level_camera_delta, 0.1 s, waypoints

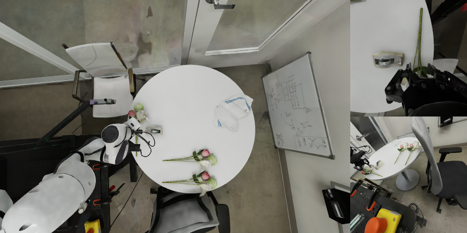R -260 888 -33, 0 100 0, -100 0 3, 59. Camera 961, 0 100 7, 100 0 0

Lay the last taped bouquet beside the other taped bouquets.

R500534504500500499499
